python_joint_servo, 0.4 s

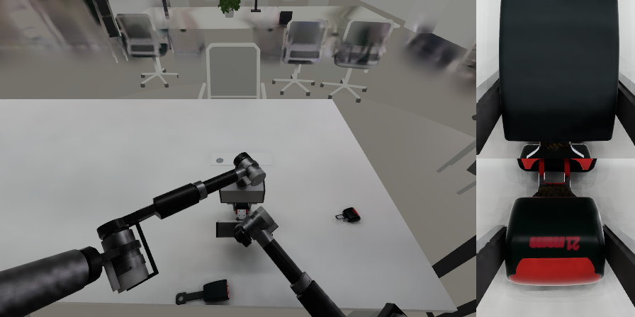R joints 120 -104 -127 -75 -16 80 40, 580 -11 24, 59 -1 -81, -1 -100 1, 49. L joints -134 -113 150 -43 -21 81 -56, 655 -14 20, 13 0 -99, -2 -100 0, 50. Torso joints 551. Base. Camera 141 1 761, 73 0 -68, -1 -100 -1
right.servo_j([2.096, -1.815, -2.209, -1.317, -0.272, 1.391, 0.689])
right.gripper.move(0.049)
left.servo_j([-2.333, -1.979, 2.619, -0.747, -0.366, 1.412, -0.982])
left.gripper.move(0.050)
torso.move(0.551)
base.move(0.000, 0.000, 0.000)

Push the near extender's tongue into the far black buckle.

right.servo_j([2.145, -1.789, -2.255, -1.305, -0.215, 1.413, 0.730])
right.gripper.move(0.008)
left.servo_j([-2.326, -1.975, 2.628, -0.763, -0.355, 1.409, -0.988])
left.gripper.move(0.007)
